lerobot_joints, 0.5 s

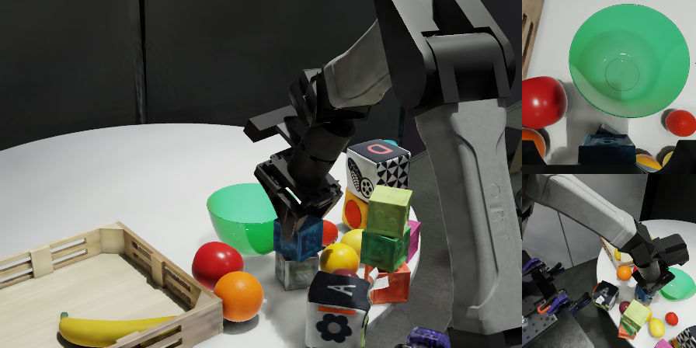R joints -42 121 86 -29 -14 -25, 358 -295 89, 48 -12 -87, -24 -97 0, 46. Camera -28 484 570, 46 -79 -41, -86 -50 0
{"j1.pos": -42.3, "j2.pos": 120.5, "j3.pos": 85.8, "j4.pos": -28.6, "j5.pos": -13.9, "j6.pos": -25.2, "grip.pos": 62}

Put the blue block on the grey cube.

{"j1.pos": -42.3, "j2.pos": 120.0, "j3.pos": 85.8, "j4.pos": -28.6, "j5.pos": -13.9, "j6.pos": -25.2, "grip.pos": 100}
